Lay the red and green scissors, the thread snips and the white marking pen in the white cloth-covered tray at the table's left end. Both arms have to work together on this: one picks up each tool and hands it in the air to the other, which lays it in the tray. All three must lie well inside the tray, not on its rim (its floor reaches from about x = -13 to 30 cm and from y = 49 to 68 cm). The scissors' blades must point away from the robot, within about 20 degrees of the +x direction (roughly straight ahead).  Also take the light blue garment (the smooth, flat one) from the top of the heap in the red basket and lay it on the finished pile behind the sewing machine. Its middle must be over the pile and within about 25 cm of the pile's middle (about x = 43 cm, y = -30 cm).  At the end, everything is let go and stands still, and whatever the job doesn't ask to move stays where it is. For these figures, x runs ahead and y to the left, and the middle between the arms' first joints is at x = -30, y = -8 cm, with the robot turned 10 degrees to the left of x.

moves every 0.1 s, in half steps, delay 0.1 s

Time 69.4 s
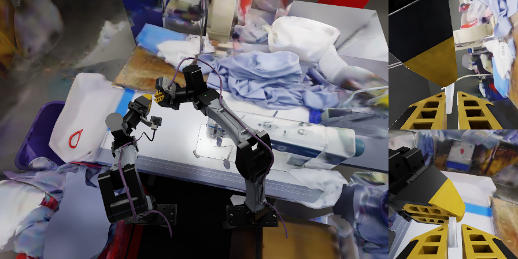C562 R466669377406534510505485599016 L463668380553493584487598516007

R499490502
R498486504505500503500
R496486503505500503500
R505484503505500503500
R514480502505500504500
R542472500504502502500
R568466497
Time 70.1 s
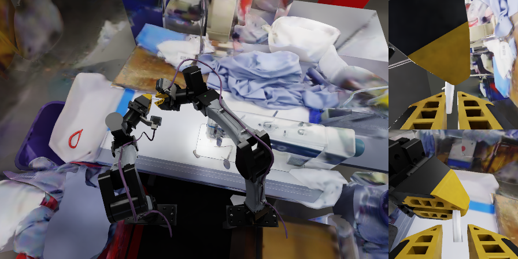C562 R466670376407535510506487599022 L463667380553493584487598516007

R604468510483520494500 L492508503495498496494
R624474519464536487500 L484512510489496490494
R643490526448554479500 L458530527474490476494
R654506534437568474500 L435546544456484463494
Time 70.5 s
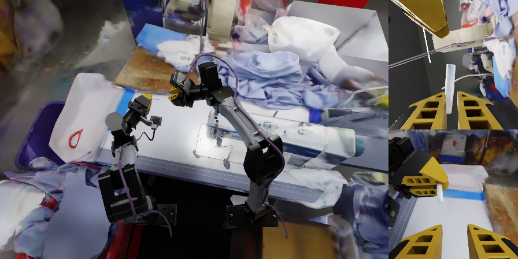C562 R482667380410540519518494598022 L462668380553493585488598515007

R664506537435576473500 L398568564436472443494
R672504534437582474500 L379588573423464430494
R677504525443584475500 L364606575415456415494
R677508519448586475500 L356618573411450408494
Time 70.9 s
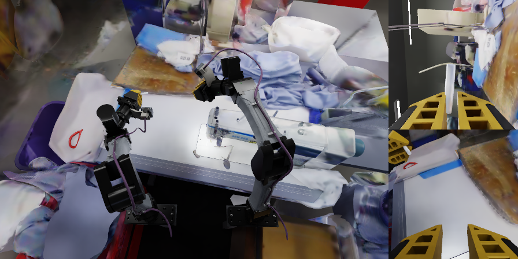C562 R508669389427558535553517583022 L447674389540504591510599491007

R677512514455584474500 L353626567413442403494
R678514512460582472500 L351630562416438402494
R680520509464580469500 L351634553422432403494
R682528510466578468500 L351634548427428407494
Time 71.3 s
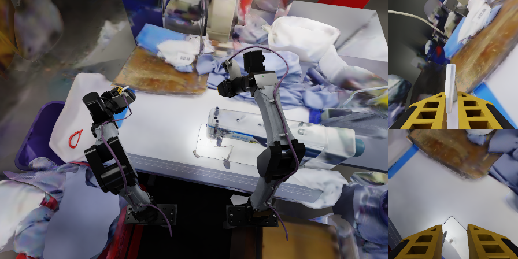C562 R535670392453575547584521550022 L423687402519527594555577467007

R677540510466576470500 L352636540434422411494
R672554511466574470500 L352638536440418416494
R658560509468568474500 L354640527449414422494
R644554505472562475500 L354640523453412427494
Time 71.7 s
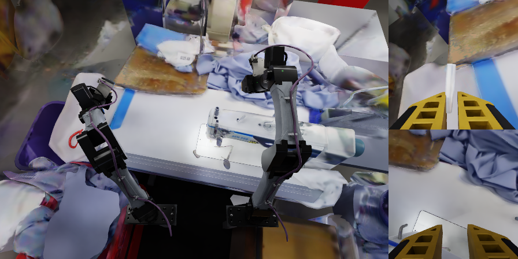C562 R562671394482584551598512514022 L399702412499549587589541478007

R610542502478548481500 L360638515463410434494
R583530502485536484500 L364634510470410441493
R555526500488524488500 L379630502479414450494
R539524503489518490500 L387624499486420460493
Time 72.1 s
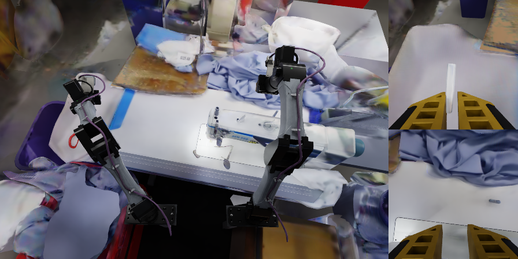C562 R577674395500589546600504492022 L375717419479563575598514515007

R529522505492514494500 L416620491491436469493
R522524506491510496500 L437614488494450475493
R518524504492508498500 L466606484495468482493
R515524505492508498500 L481594489497480488493
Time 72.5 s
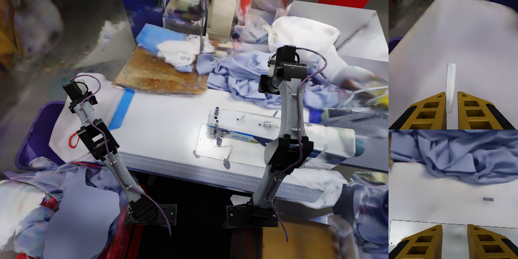C562 R580674394504589545599502489022 L363731420467568565590504543007

R515522505492508498500 L491578491499488493493
R515522505492508498500 L491570496501494494493
R513520504494506499500 L493564497502496496493
R509514500496504498500 L495568496500496496493
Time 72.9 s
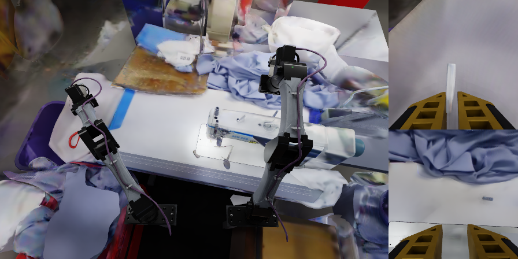C562 R581676395505590543599501486022 L362736419465570562588502548007

R503504499 L495564496500496496493
L496560494500498496493
L499560493498498495493
L499556493498498495493
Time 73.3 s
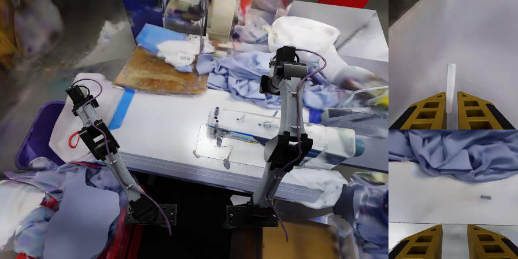C562 R582677395506591542599500485022 L361737419464569563588502548007

L499558493498498495493
L499558493498498495493
L502554492496498494493
R499494502 L500534491
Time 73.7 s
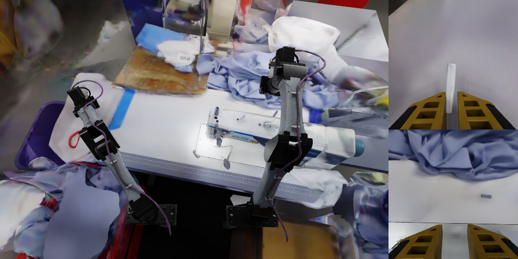C562 R582678395506591541599500485022 L361742419464570562588502548007

R499492502 L497510496
R499492502 L497492501
R499492502 L499492502
R499490502 L501492503
